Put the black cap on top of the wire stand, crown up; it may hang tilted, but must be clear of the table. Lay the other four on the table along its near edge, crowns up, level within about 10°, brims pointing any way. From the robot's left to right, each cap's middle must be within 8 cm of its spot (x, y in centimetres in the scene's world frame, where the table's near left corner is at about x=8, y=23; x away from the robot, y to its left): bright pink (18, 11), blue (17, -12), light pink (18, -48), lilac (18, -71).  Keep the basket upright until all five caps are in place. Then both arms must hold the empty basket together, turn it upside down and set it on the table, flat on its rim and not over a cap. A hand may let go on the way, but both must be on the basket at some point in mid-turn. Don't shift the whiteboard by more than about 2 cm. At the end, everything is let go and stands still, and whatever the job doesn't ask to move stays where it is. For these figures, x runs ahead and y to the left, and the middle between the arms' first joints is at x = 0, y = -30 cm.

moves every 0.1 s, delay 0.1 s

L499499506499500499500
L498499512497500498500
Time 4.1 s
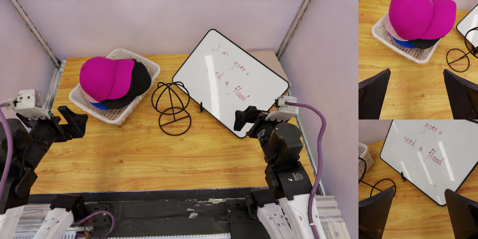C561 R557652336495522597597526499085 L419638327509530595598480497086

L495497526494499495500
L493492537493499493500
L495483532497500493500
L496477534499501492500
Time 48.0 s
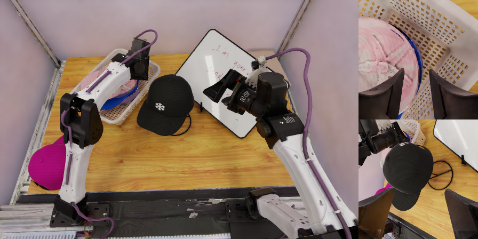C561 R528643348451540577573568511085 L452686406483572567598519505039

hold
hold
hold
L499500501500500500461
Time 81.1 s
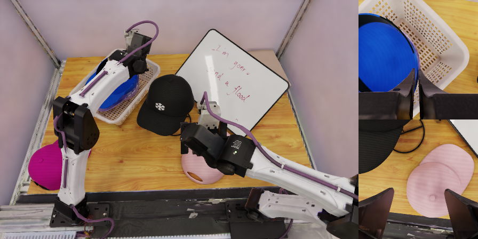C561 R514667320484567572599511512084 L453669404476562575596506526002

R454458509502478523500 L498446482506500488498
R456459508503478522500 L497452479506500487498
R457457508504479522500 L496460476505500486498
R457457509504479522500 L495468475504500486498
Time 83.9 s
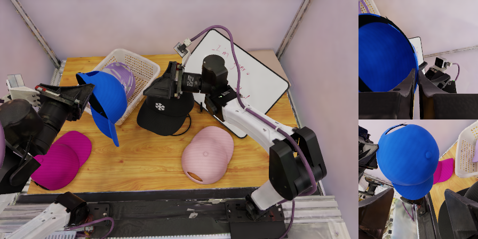C561 R475632345401498511505578562084 L439610332515508599538408502002

R496460490515478515500 L504497489504503485498
R499467489514480512500 L503498489504503486498
R502469485514482510500 L502494492504503486498
R502469487514483510500 L502496491504503486498
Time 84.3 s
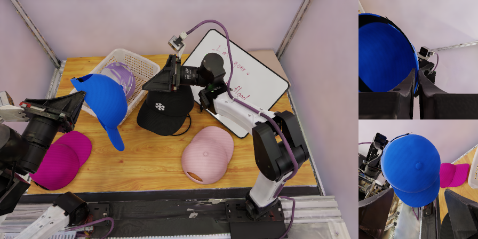C561 R473628346401486497488576564084 L438608325518499598525403495002

R503476488512486507500 L503496495503503489498
R504483488511489505500 L505495497503503491498
R504484488510491504500 L505498500502503493498
R504485490510492503500 L506499500502503493498
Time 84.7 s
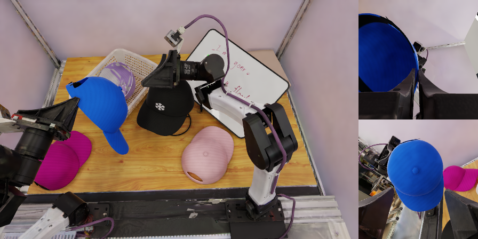C561 R473624346403479488476572565084 L436607320519492598513401489002

R503487492509493502500 L505498500502502494498
R503490493508494501500 L505498501502502494498
R503492493508495501500 L506499504501502496498
R503493493508495501500 L505499505500501497498
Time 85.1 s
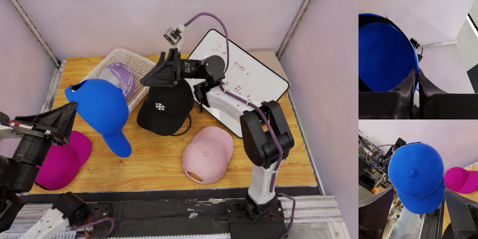C561 R473622345404477484472571565085 L436606316521487597505401486002

R503493494508496500500 L505499504500501497498
R502494495506497500500 L506500504500502497498
R502497496504498500500 L505500506
R501499498 L506501509
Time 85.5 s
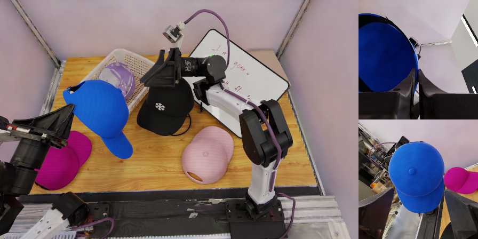C561 R473620344405477479469567568085 L435606314522485596501401484002

L508501510
L508502510
R499500502 L508502510
R499501502 L508503510
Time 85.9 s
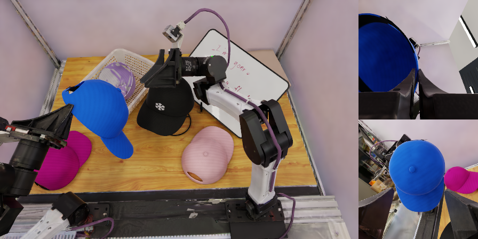C561 R474620343405477478468565569085 L435605314522484596499401483002

R499501502 L507504509
R499501502 L505503506
L501501501
L499498498
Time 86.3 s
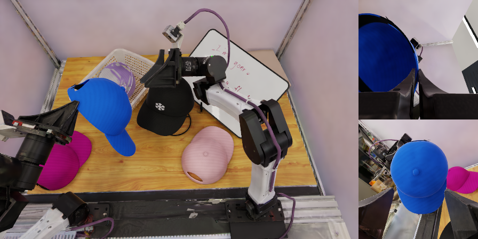C561 R474620343405477478468565569085 L437606317522486597501401485002

L499498498
L498498498
L498499498
L498499498
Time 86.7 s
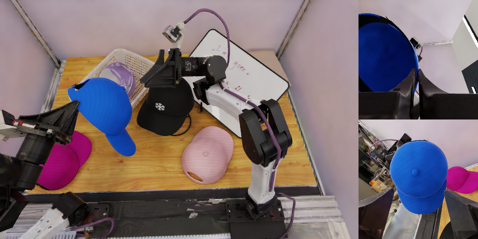C561 R474620343405477478468565569085 L437606317522486596501401485002

L499499498
hold
hold
hold
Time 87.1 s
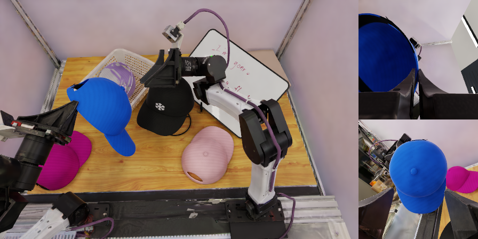C561 R474620344405477478468566568085 L437606317522485596500401485002

hold
R496497499501501500500
R493496497503501500500
R485492493506502500491
R479487489510502501491
R471484481513501502488
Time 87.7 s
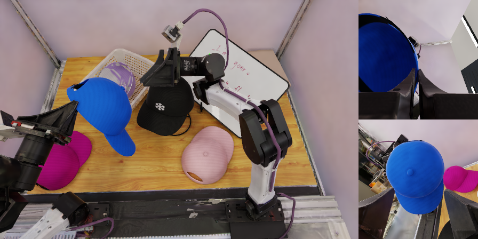C561 R471622345404479480471567568076 L437606317522485596500401485002

R468481475515501502495
R471484473513502503500
R477488476511502503500
R485491482509502503500
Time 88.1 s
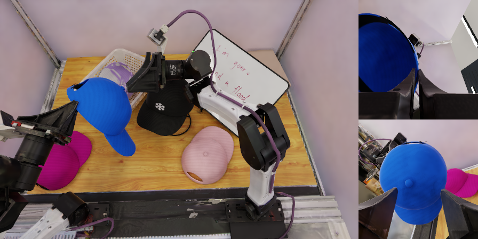C561 R461620339405480478470561573072 L437606317522485596500401485002

R489496485507502502500
R490498485505502502500
R491498483505501501500
R492498481504500501500
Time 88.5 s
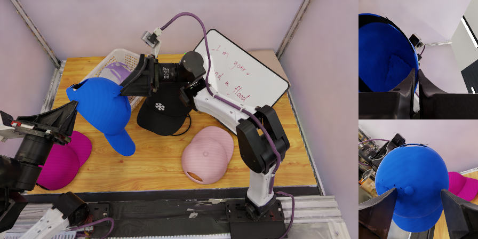C561 R457621337404480480471560575072 L437606317522485596500401485002

R495498482504499501500
R498498483504499501500
R500497483504498501500
R501497484504498501500
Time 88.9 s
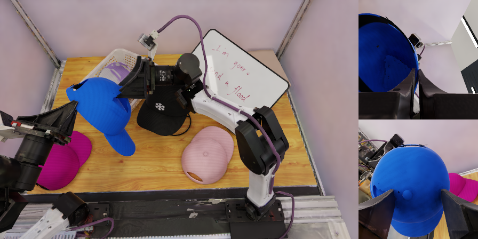C561 R455622337404480481472560575072 L437606317522485596500401485002

R502496484504498501500
R502496484504498501500
R502496484504498501500
R502494486504498501460
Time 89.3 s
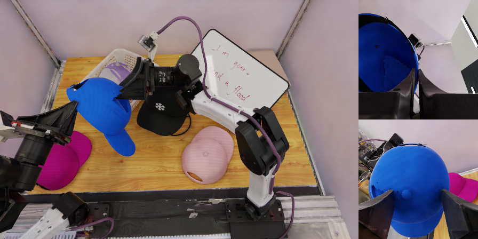C561 R456622336404480481473559576072 L437606317522485596500401485002

R501494488504497501460
R501495491503497501460 L497501502
R502501499501499500466
R501503501500499500471
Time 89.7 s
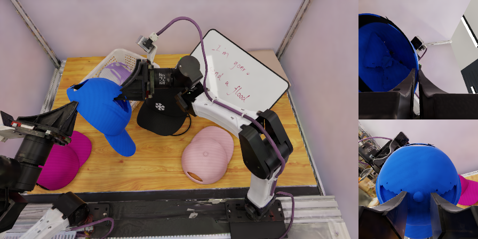C561 R456620332405479479471557577030 L437606317522485596500401485002

R501503501500499499471
R501503501500499499471
R503502503
R505501504
R506500506
R507499505
R506499505
R506499505
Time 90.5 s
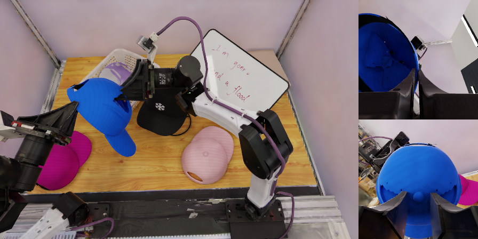C561 R456620332405479478470557577030 L437606317523485596500401485002

R505499505
R505499505
R504499505
R504499505
R504499505
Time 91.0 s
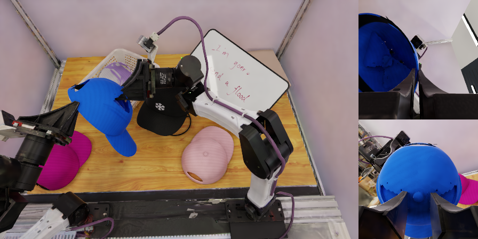C561 R457620332405480478470557576030 L438606317524485596501401485002

R503499505 L498499500
R502499504 L497499500
R501499504 L497499500
R501498504 L497498500
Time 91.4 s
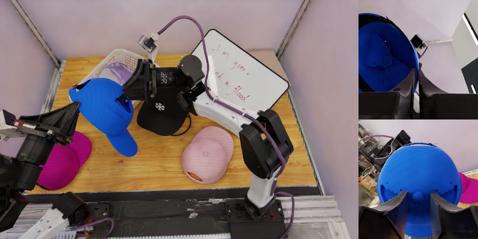C561 R457620332405480477470558576029 L438606317524486596500401485002

R501499504 L497498500
R501499504 L497498500501498500514
R501499504 L497498500501498500506
R500498504 L497498500501498500505
